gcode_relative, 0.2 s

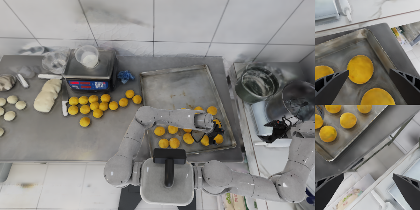R 284 -607 155, 27 34 -90, 79 -61 0, 88. L 245 -342 80, -17 -58 -80, -97 25 2, 83. Camera -14 49 1135, 41 1 -91, 5 -100 1

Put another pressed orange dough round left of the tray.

T1 G91 G1 X0.0 Y0.0 Z0.0 A0.0 B0.0 C0.0 S89.7
T2 G91 G1 X-5.0 Y28.1 Z-0.5 A6.7 B-1.8 C-7.6 S83.6
